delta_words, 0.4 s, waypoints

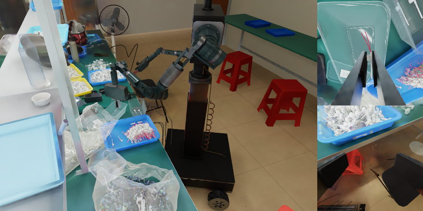R -207 902 1869, -73 68 11, 15 0 99, 80. L -272 867 1264, 1 100 1, 92 0 -39, 8. Base. Camera 954, 0 56 83, 100 0 0

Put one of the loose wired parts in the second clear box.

R right 0 L left 3 up 3 away 12 tipnear 1 close 7 B500500498
